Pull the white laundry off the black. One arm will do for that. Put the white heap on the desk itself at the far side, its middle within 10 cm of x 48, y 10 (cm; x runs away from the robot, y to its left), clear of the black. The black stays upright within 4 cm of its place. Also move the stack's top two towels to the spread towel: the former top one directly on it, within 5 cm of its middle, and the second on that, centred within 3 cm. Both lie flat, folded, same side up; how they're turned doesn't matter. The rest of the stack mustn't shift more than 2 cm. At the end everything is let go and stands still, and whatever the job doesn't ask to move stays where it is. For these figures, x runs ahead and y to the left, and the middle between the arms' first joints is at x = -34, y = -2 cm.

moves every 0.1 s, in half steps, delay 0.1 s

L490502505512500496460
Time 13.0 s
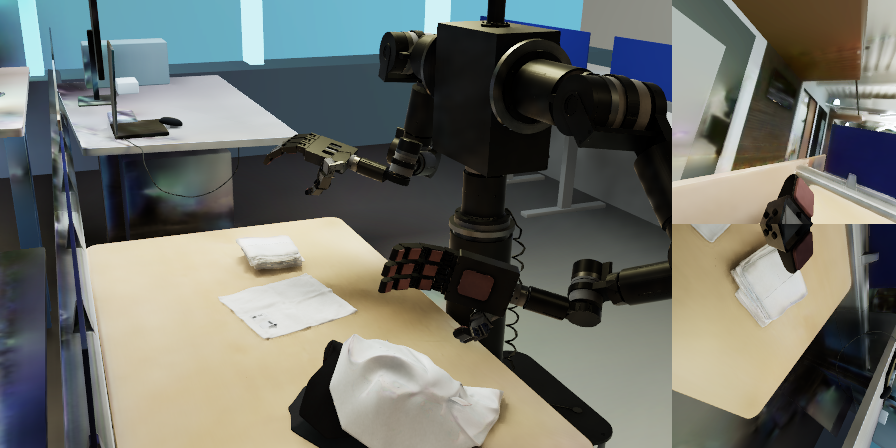C520 R477677815413536467465501594117e576670856 L557676590426561472557579522122e680643573

L478502509522502493460
L463502514538504488480
L451502518553504483476e510508521
L444500520557502483500e507514528
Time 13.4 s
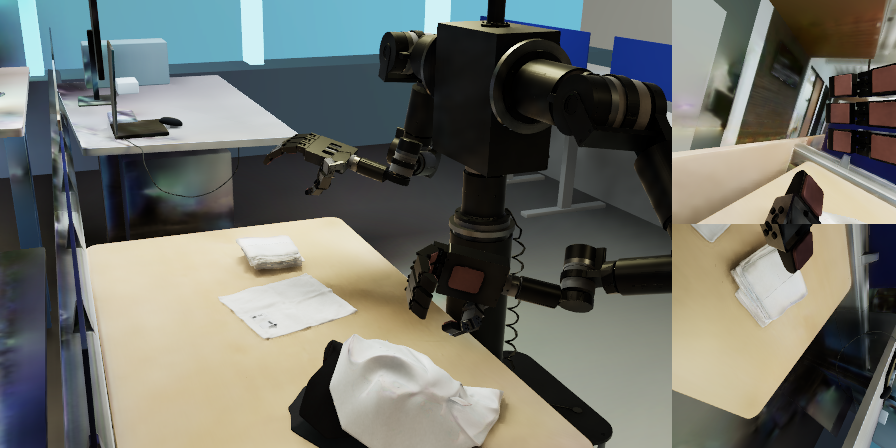C520 R477677815413536467465501594117e576670856 L552677592430570485562570535055e679643573

L444504520560502481500
L439500522562504482500
L436496517562504482500
L436498524566504482500
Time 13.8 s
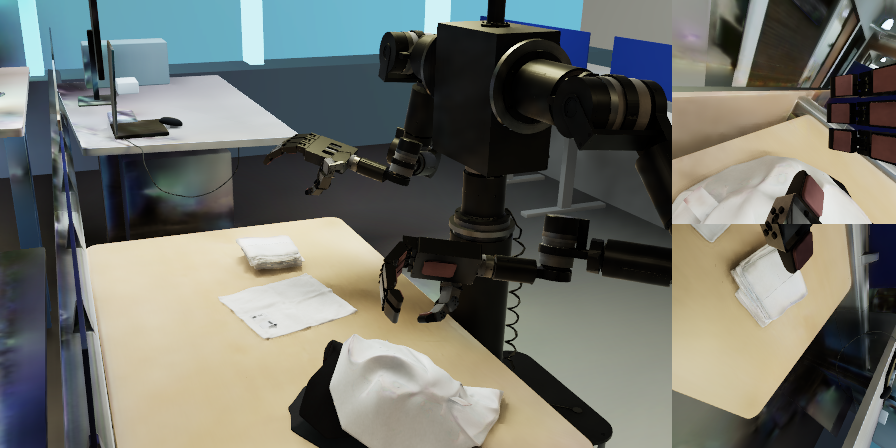C520 R477677815413536467465501594117e576670856 L540679596442579521572538558058e678646577

L432498524569504480500
L428498523567506480500
L428494516562504482500
L437500515556504482500
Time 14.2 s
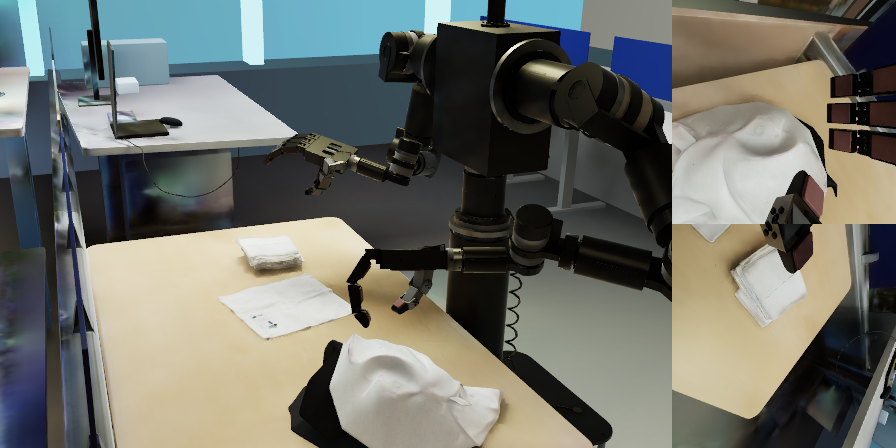C520 R477677815413536467465501594117e576670856 L524680603457562566577487563058e658641562

L439504514549504484500
L446518508529502491500e443502492
L449532505510500497500
L465532509505500498500
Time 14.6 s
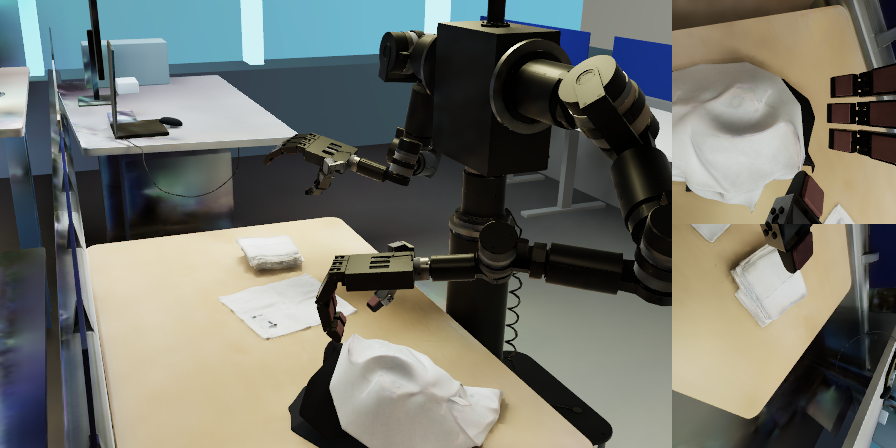C520 R477677815413536467465501594117e576670856 L512684606463544582576463554058e644638556

L475522506
L486512503
L497504501
hold
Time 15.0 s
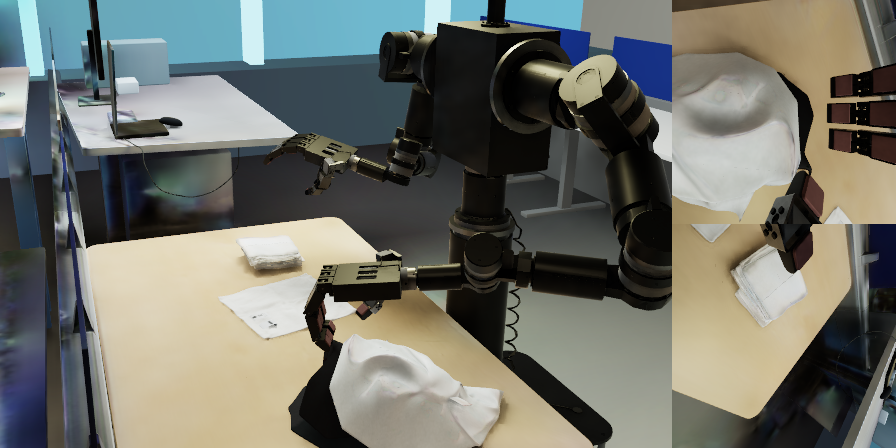C520 R477677815413536467465501594117e576670856 L508688607464543583575461553058e639641558

hold
hold
L498520499502502501500
L497540497502506501500
L497554497500506500500
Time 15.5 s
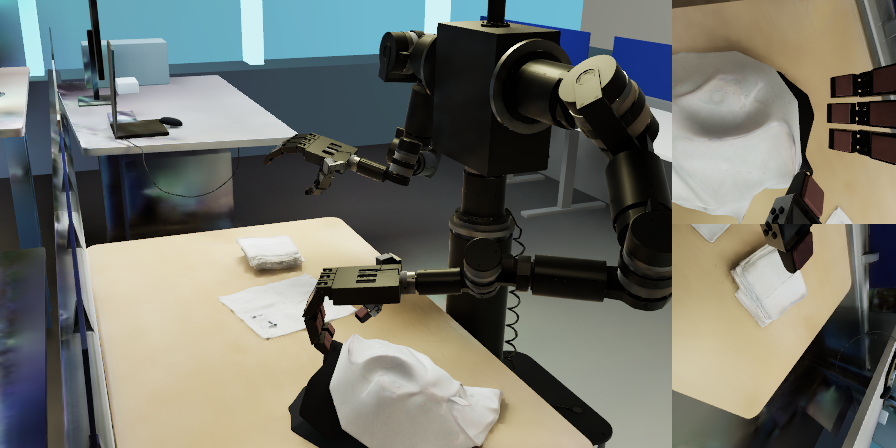C520 R477677815413536467465501594117e576670856 L507689606464542583576462552059e639642559

L496558494500506500500
L501550498
L500536500
L501518503
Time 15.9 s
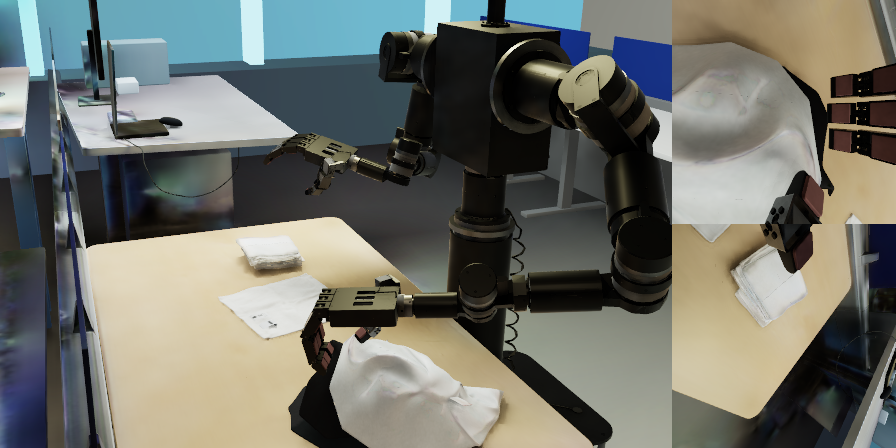C520 R477677815413536467465501594117e576670856 L507702606468542585578462549059e637645562

hold
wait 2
L500502500
L500504500
L500500500
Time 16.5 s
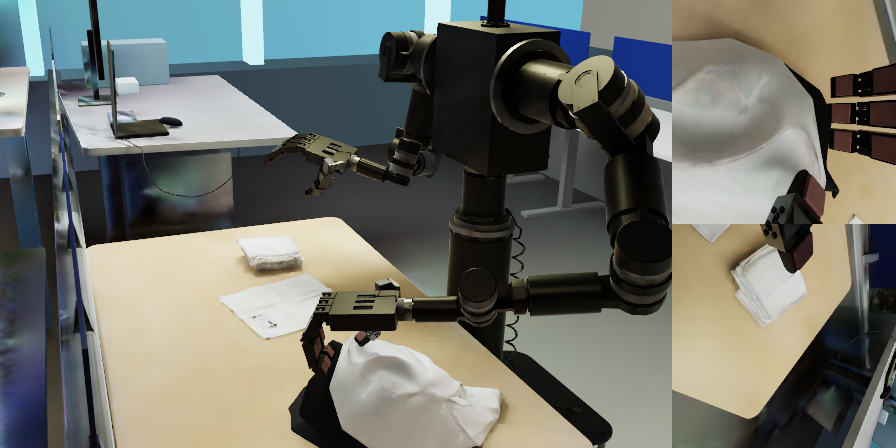C520 R477677815413536467465501594117e576670856 L507703606468542585578461549059e637646563

L500500500
L500500500
L502496501
L502496501
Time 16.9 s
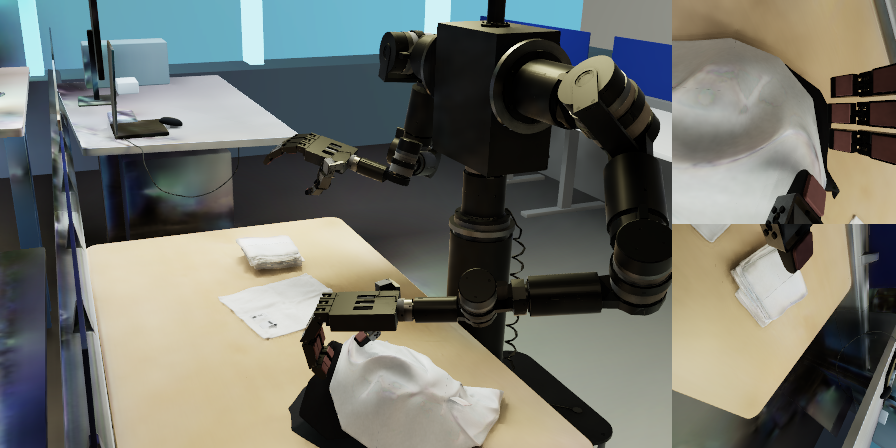C520 R477677815413536467465501594117e576670856 L507703606468542585578461549058e638646563

hold
hold
L500498500500500500495
L500500500500500500495
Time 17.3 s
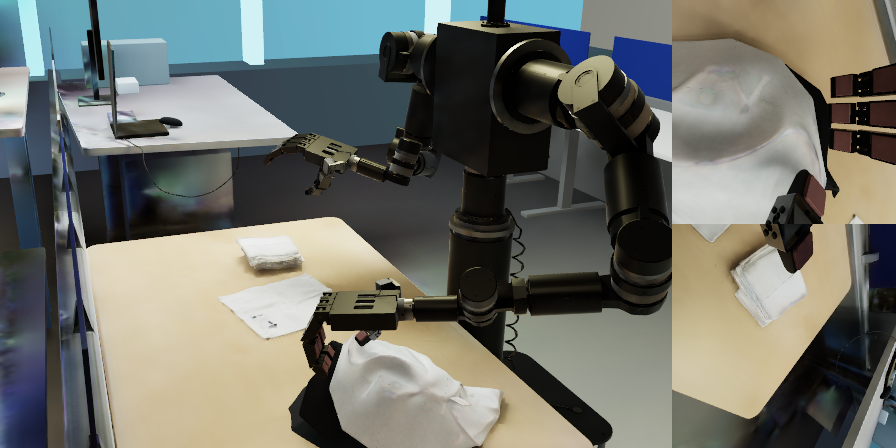C520 R477677815413536467465501594117e576670856 L507703606468542585578461549056e638646563

L500500500500500500489
L500500500500500500489
L500500500500500500489
L500500500500500500489
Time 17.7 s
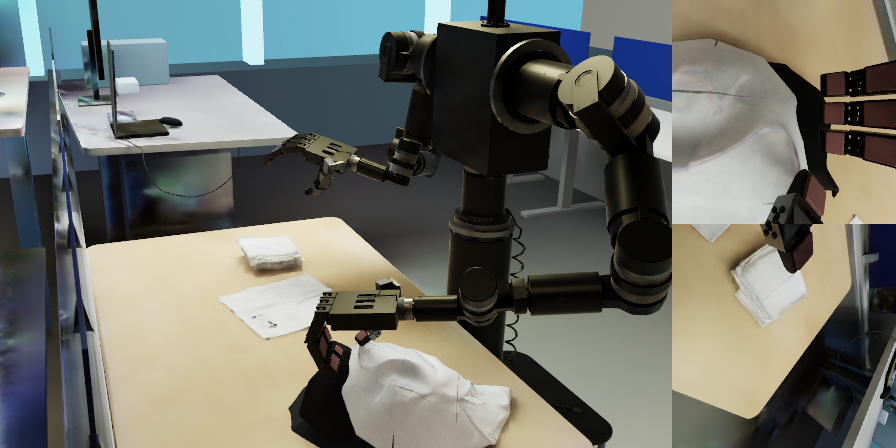C520 R477677815413536467465501594117e576670856 L507703606468542585578461549034e638646563

L500500500500500500489
L500500500500500500489
L500500500500500500495
L500500500500500500491
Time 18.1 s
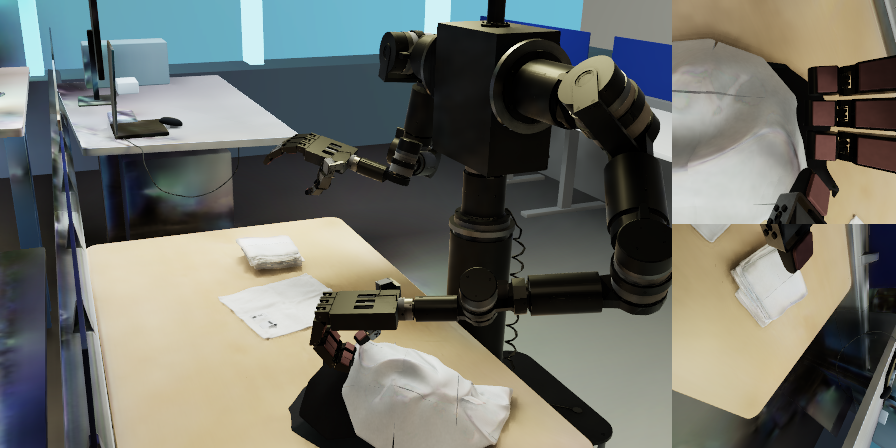C520 R477677815413536467465501594117e576670856 L507703606468542585578461549010e638646563

hold
L500500500500500500495
L500500500500500500495
hold
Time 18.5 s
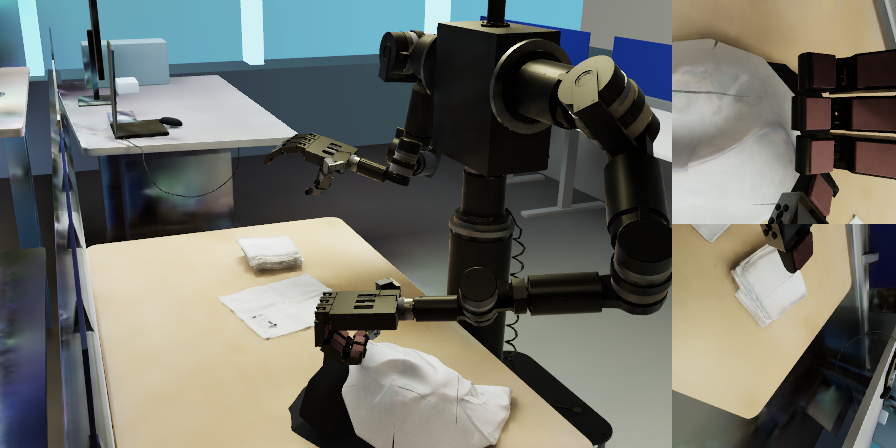C520 R477677815413536467465501594117e576670856 L507703606468542585578461549000e638646563

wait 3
L500502500
hold
L500504500
hold
hold
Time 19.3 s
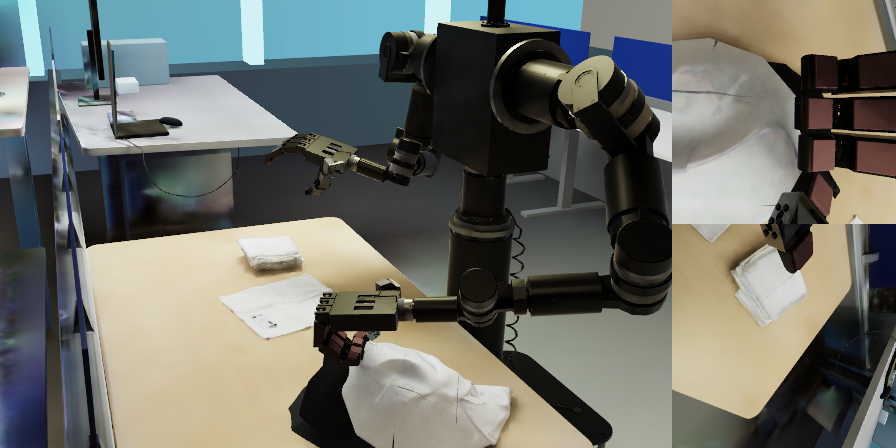C520 R477677815413536467465501594117e576670856 L507703606468542585578461549000e638646563

hold
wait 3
L501478496500500500540
L503456491500500500540
L507454469499490497530
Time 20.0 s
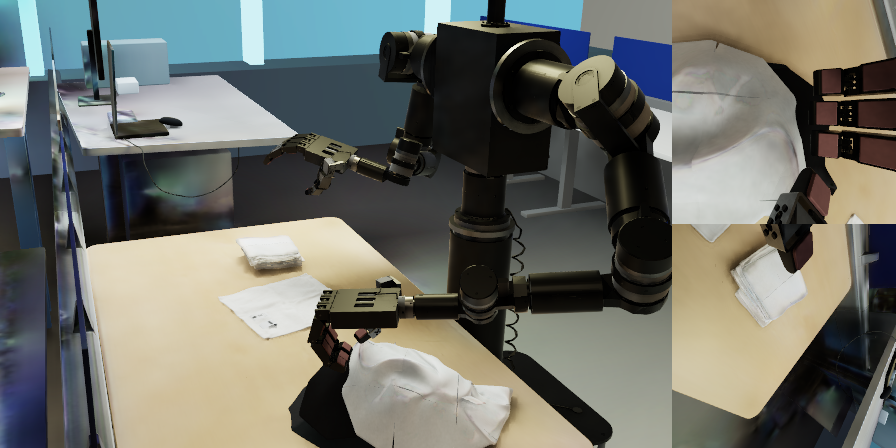C520 R477677815413536467465501594117e576670856 L507700606468542585578461549035e638644561

L512462449498480495517
L511476457499482496505
L508488467499486497500
L504494482501494498500
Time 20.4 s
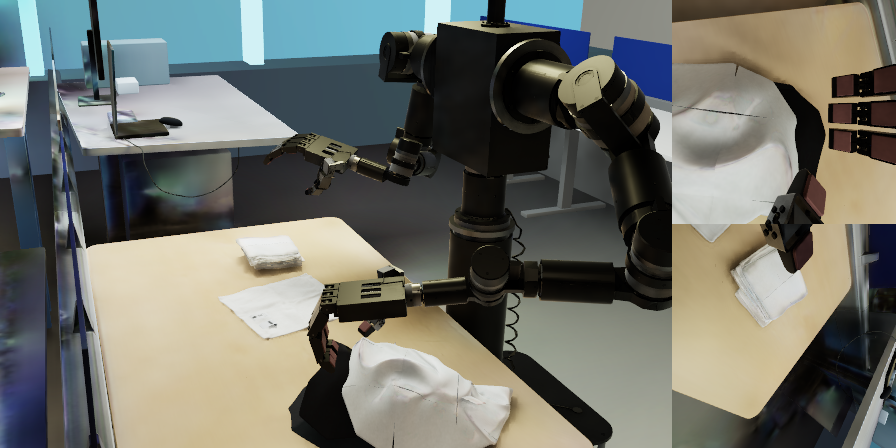C520 R477677815413536467465501594117e576670856 L509693597459544580570459558059e642641559

hold
hold
hold
hold
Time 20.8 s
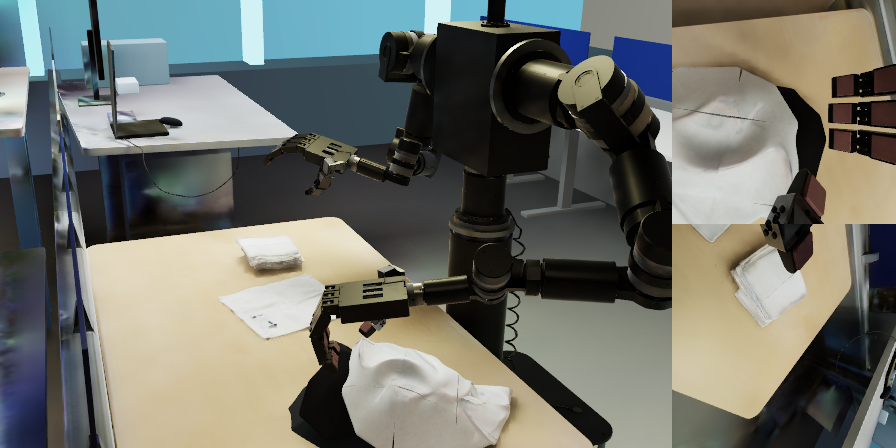C520 R477677815413536467465501594117e576670856 L510693595458544580569459559059e643641559

L499522504499502502500
L497542508499506504500
L502544507
L501538503
L499522502
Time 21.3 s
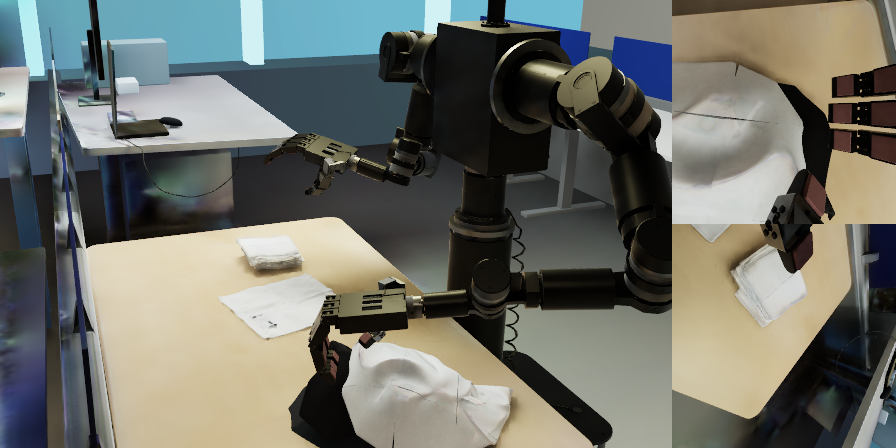C520 R477677815413536467465501594117e576670856 L509700596459544580572460558059e643645562

L499504502
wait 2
L500502500
L500504500
L500504500
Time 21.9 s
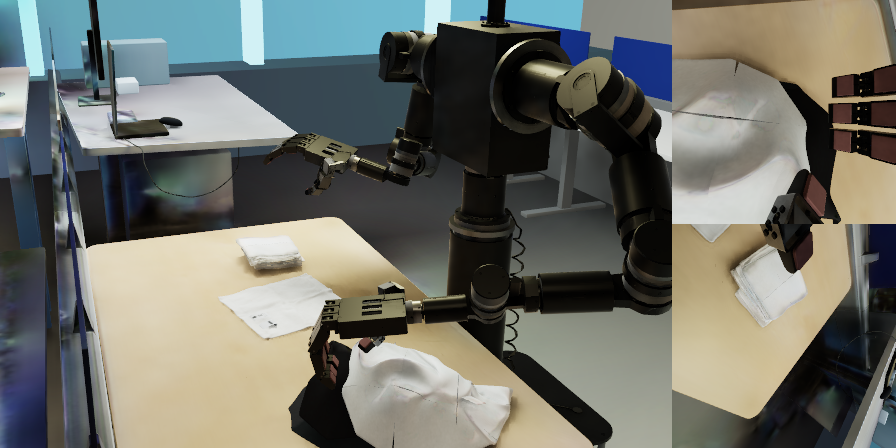C520 R477677815413536467465501594117e576670856 L509702596459543580571460558059e643646563

L500506500499502502500
L500506500
L502506501
L500504500
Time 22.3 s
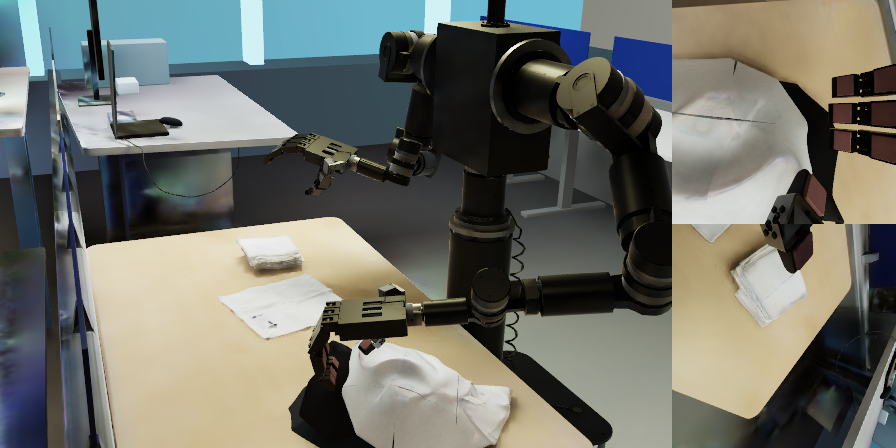C520 R477677815413536467465501594117e576670856 L509703596460543581572461557059e643647564

L500504500
L500504500
L500504500
L500504500
